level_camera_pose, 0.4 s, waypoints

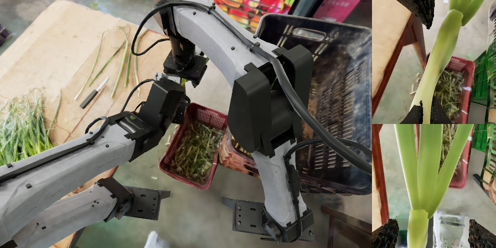R -24 466 318, 0 100 2, 91 1 -41, 63. L -67 488 257, 11 71 69, 98 2 -17, 7. Camera 615, -5 94 35, 100 5 0
R494617330500600502591501459063 L483622314511571569598502483007

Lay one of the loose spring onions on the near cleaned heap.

R493617331497600505589505454070 L484621315511570571599500485000
